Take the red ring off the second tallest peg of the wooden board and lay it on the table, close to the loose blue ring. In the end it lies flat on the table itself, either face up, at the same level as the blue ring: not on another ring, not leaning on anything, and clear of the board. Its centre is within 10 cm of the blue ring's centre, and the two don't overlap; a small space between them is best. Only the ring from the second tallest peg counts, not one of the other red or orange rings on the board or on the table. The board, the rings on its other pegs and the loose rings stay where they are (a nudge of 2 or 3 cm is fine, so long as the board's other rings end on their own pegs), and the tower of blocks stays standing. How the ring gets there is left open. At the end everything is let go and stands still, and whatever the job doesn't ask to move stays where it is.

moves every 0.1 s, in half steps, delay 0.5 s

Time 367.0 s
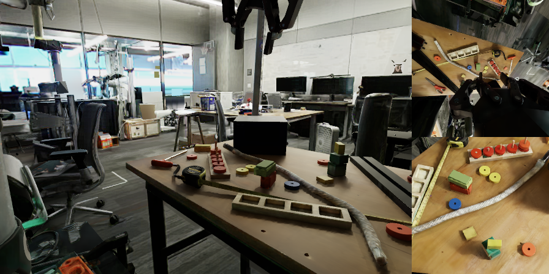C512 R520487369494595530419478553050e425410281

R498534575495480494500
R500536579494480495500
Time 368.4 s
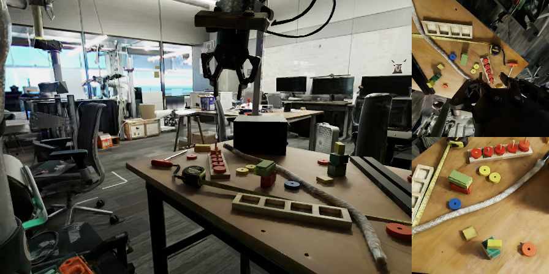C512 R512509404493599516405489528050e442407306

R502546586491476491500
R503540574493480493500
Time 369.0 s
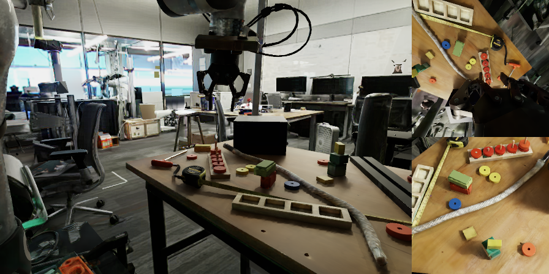C512 R509518418495599509401494515050e449409320

R502550568495484494500
R504550562496486495500
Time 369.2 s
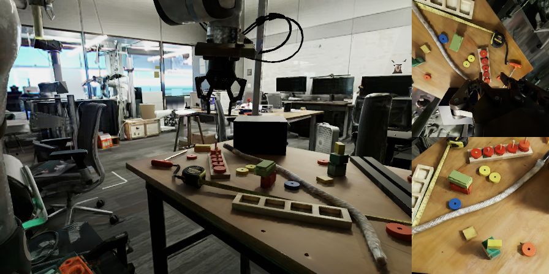C512 R508522423496600507401495511050e451411325

R506548556496488495500
R507544552496490495500
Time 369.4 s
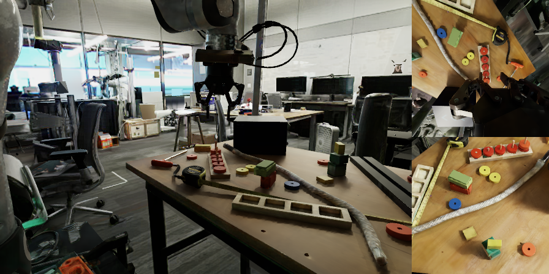C512 R508525427497600504400496507050e452413330

R507536545499492494500
R507530537501494496500
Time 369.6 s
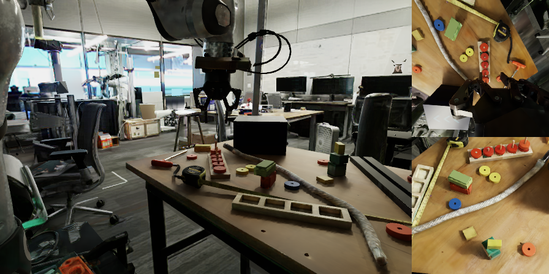C512 R507529432497600502400497502050e454415334

R509524529501496496500
R508520523
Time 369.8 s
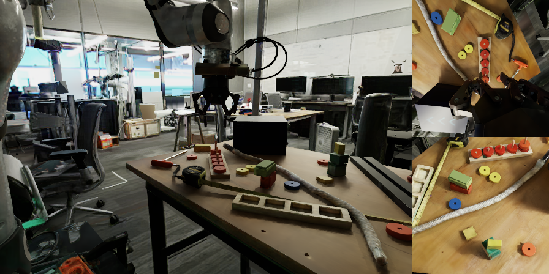C512 R506533435498600501400498500050e455418338

R508518520
R506518519
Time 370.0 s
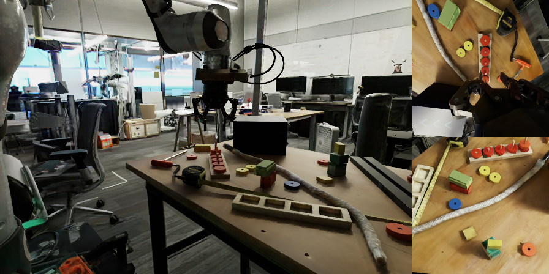C512 R506536438498600500400498498050e457420342

R504518518
R506516516
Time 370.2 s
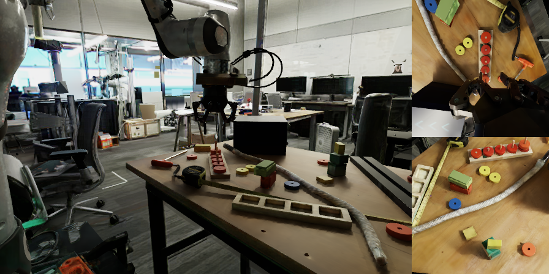C512 R506539440498600500400498497050e457421344

R506510516
R505504514
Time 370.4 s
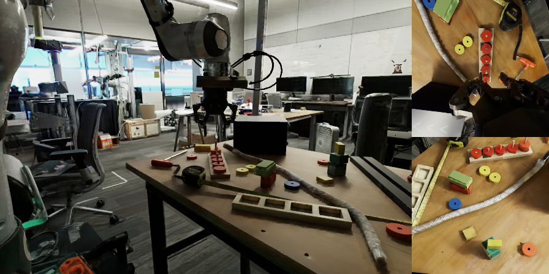C512 R506541441498600500400498497050e458422345

R505500514
R506498512
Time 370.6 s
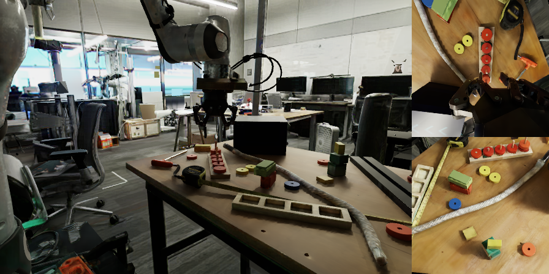C512 R506542441498600500400498497050e458423346

R506498512
R505500511
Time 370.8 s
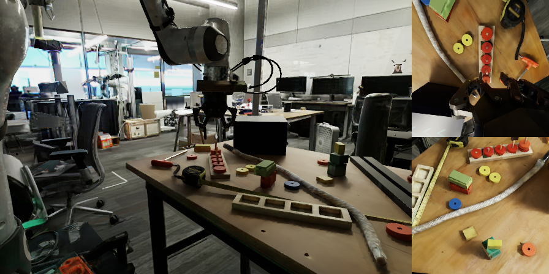C512 R506543441498600499400498497050e458423346

R503500507
hold
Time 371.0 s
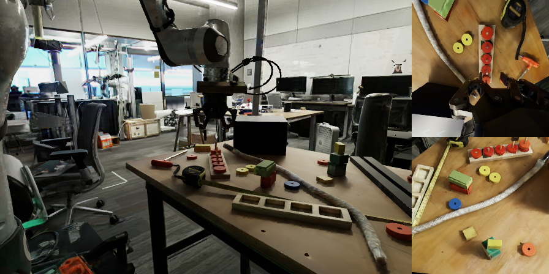C512 R506544442498600499400498497050e459424347

hold
hold
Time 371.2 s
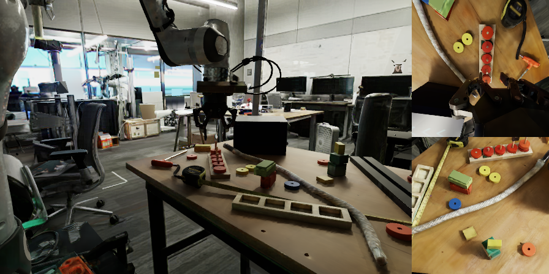C512 R506544442499600500400499496050e459424347

hold
hold
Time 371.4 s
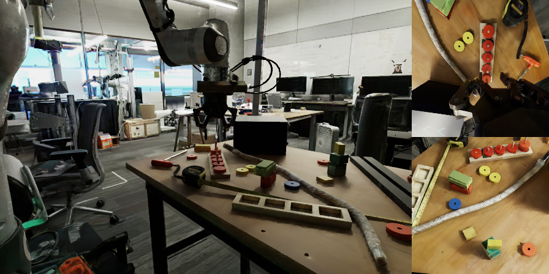C512 R506544443500600500400500496050e459424347

R503520500
R506540502
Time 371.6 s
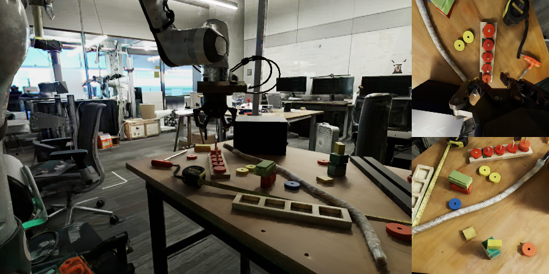C512 R506544443500600500400500495050e459424347

R506560502
R506572502
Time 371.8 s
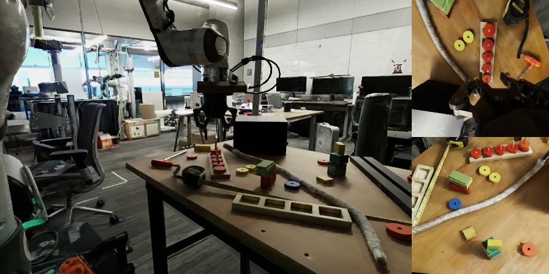C512 R506544443500600500400500495050e459424348

R506568499
R506558499
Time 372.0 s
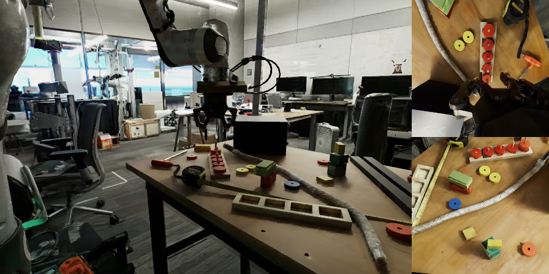C512 R506544443500600500400500496050e459424348

R504542498
R504528498
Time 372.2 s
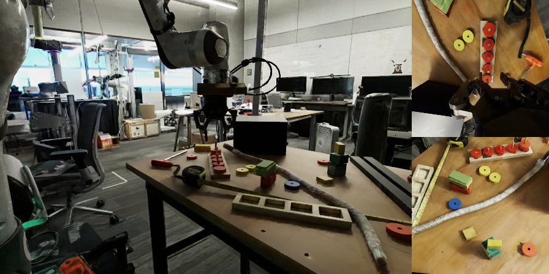C512 R507546444500600500400500496050e459425349

R504514498
R503506500
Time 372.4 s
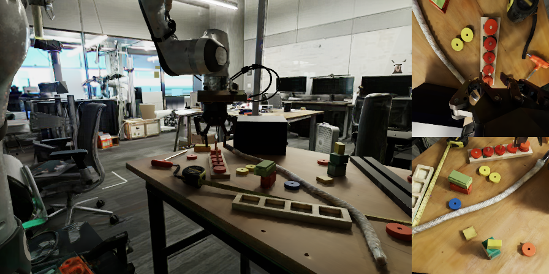C512 R507551444500600500400500496050e460427351

R503500500
R503498500
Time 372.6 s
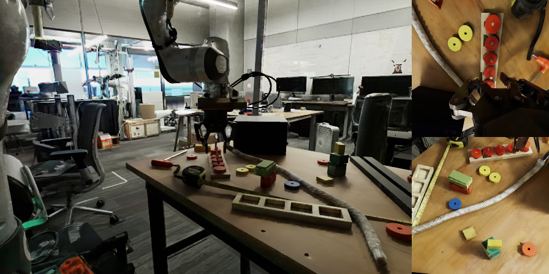C512 R507556444500600500400500496050e461429353

hold
hold
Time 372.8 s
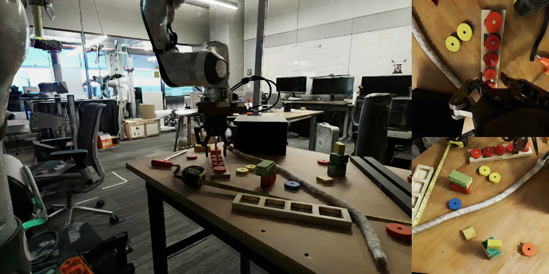C512 R507559444500600500400500496050e461430353

R504500498500500500468
R502500497500500500468
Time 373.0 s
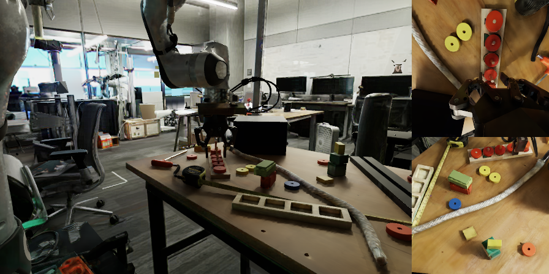C512 R507559444500600500400500496050e462430354

R501500498500500500470
R501500498500500500480
R500500497499500502482
R498500499499500502482
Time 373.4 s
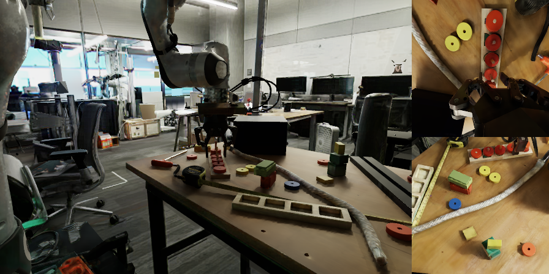C512 R507559444500600500400500496049e462430354

R498500499499500502482
hold
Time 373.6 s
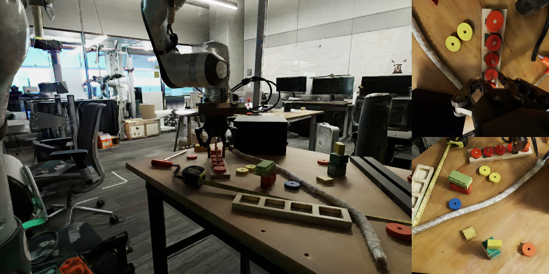C512 R507559444501600500400501496037e462430354

hold
hold
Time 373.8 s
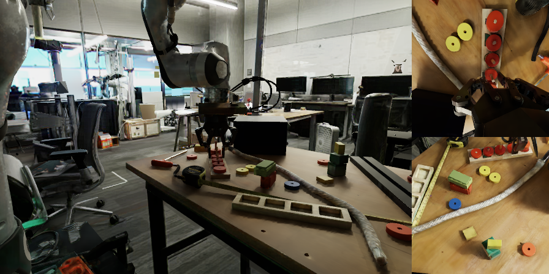C512 R507559444501600500400501496036e462430354

hold
R500490497
R499482494
R500468493
R499456492
R497442490
R495430489
R495420489
R494416488
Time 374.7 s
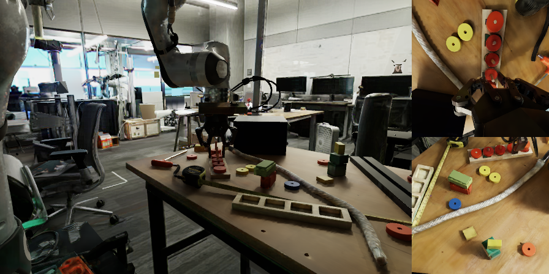C512 R508558444500600499400500496036e462430354

R494434488
R494456488
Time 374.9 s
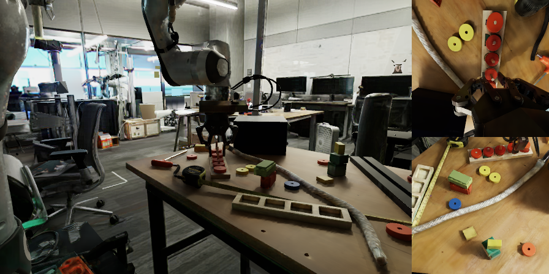C512 R508557444500600499400500496036e462430353

R492476487
R494488488
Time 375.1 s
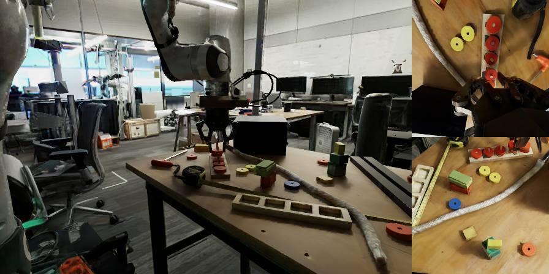C512 R508553444500600499400500497036e461428352

R494492488
R493492490
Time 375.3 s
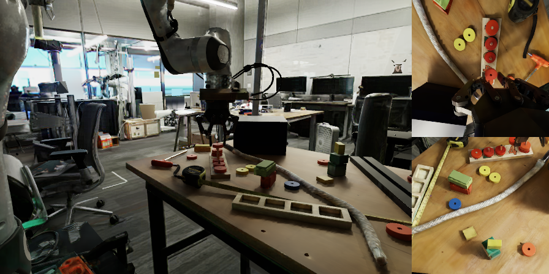C512 R508548444500600499400500497036e460427350

R494492491
R494494491
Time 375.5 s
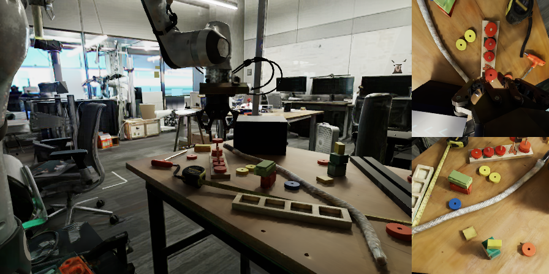C512 R508545444500600500400500497036e460425349

R495496494
R498498496
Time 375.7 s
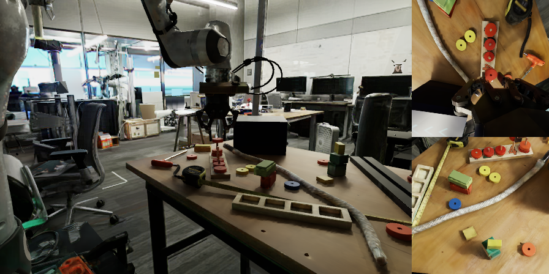C512 R508544444500600499400500497036e459425349

hold
hold
